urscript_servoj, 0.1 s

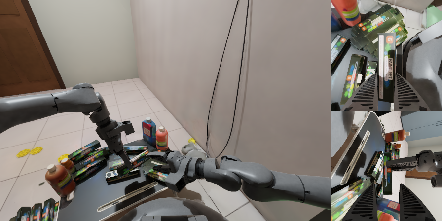R joints -15 -64 -79 -133 -40 -14 15, 430 88 183, 47 75 -46, 27 38 89, 64. L joints -27 61 89 -102 -40 62 -56, 452 208 142, -11 -29 -95, -87 -44 23, 43. Base. Camera 37 27 713, 84 0 -54, 0 -100 0
servoj([-0.2561, -1.1244, -1.3809, -2.3294, -0.6904, -0.2382, 0.2646]) # right
rq_move(120) # right
servoj([-0.4774, 1.0612, 1.5547, -1.7799, -0.7022, 1.0903, -0.9753]) # left
rq_move(164) # left
set_base([0.000, 0.000, 0.0000])

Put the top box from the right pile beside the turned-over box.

servoj([-0.2568, -1.1044, -1.3813, -2.3078, -0.6931, -0.2382, 0.2561]) # right
rq_move(128) # right
servoj([-0.4770, 1.0612, 1.5538, -1.7805, -0.7032, 1.0898, -0.9744]) # left
rq_move(171) # left
set_base([0.000, 0.000, 0.0006])
